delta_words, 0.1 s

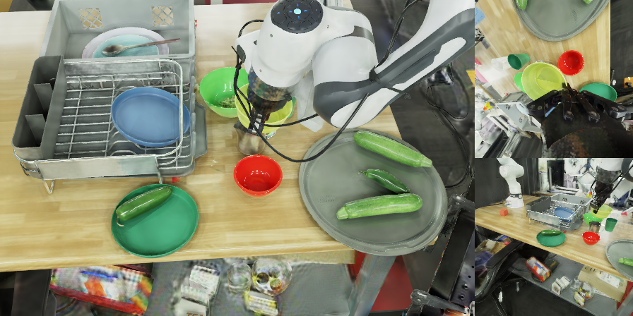R 40 733 708, -11 95 30, -30 25 -92, 3. Camera 941, 0 76 64, 100 0 0

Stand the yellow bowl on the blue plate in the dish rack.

R left 40 up 4 away 13 tipnear 1 ccw 3 close 3
